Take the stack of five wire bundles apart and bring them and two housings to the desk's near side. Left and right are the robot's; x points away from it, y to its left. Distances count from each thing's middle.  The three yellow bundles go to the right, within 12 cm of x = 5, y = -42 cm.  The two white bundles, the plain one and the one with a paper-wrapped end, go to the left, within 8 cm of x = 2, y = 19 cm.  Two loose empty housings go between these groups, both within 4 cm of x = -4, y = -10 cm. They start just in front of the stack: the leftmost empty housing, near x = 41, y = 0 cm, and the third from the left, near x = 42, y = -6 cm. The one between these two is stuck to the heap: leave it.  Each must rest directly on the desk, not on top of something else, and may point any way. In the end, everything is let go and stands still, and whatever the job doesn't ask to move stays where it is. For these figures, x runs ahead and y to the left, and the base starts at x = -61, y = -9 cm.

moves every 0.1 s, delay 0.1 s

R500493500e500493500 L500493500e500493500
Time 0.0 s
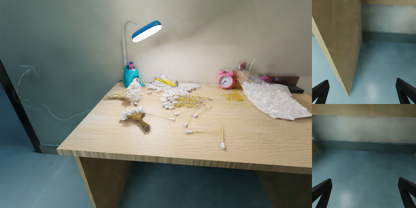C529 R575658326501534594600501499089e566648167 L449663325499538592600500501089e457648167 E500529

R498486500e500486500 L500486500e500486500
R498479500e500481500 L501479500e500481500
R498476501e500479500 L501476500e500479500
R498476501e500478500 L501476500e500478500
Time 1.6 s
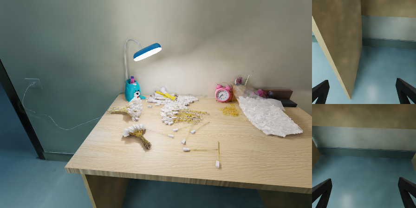C528 R578656328500534594600501499089e570647168 L452661326498538592600500502089e461646167 E500529

R500478500e500477500 L500477500e500477500
R500478500e500477500 L500477500e500477500
R500478500e500477500 L500477500e500477500
R499477500e500477500 L500477500e500477500
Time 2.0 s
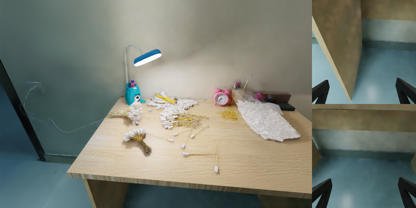C529 R576658327502534594600501498089e566649167 L450663326499538592600500501089e457649168 E500529

R499477500e500477500 L501477500e500478500
R500477500e500478500 L501477500e500478500
R500478500e500477500 L500477500e500477500
R500478500e500477500 L500477500e500477500
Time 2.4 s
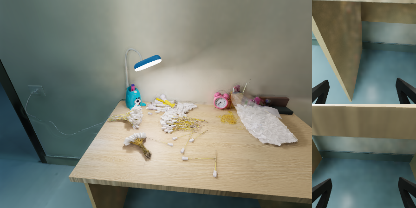C529 R576659328500534594600501499089e568650169 L450664326498538592600500502089e459649168 E500529

R500477500e500477500 L500477500e500477500
R500477500e500477500 L500477500e500477500
R500477500e500477500 L500477500e500477500
R500478500e500477500 L500477500e500477500
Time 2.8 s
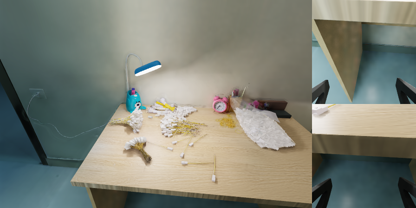C530 R579659327501534594600501499089e570649168 L453664327499538592600500501089e461649168 E500529

R500478500e500477500 L500477500e500477500
R500477500e500477500 L500477500e500477500
R500477500e500478500 L500477500e500478500
R500477500e500478500 L500477500e500478500
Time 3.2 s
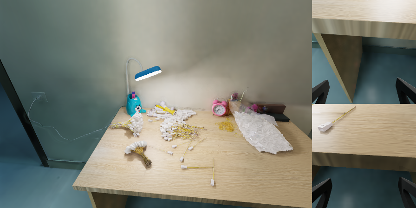C529 R572656325501534594600501498089e563647165 L446661324499538592600500501089e454646165 E500529

R500478500e500477500 L500477500e500477500
R499477500e500477500 L500477500e500477500
R499477500e500477500 L500477500e500477500
R500477500e500477500 L500477500e500477500
